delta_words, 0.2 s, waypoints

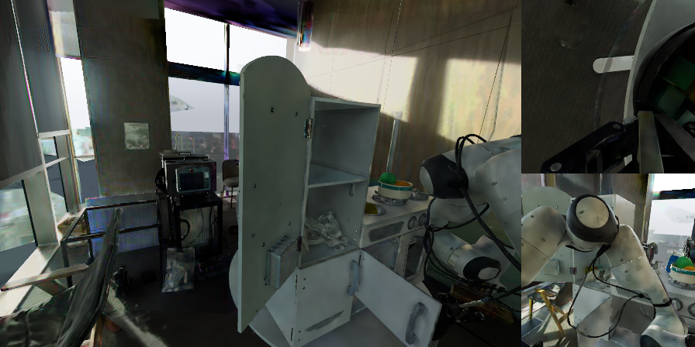R 710 668 618, -13 99 9, -76 -16 63, 2. Camera 759, 1 23 97, 100 -3 0

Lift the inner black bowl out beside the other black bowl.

R left 4 up 53 near 2 tipaway 1 cw 1 close 2
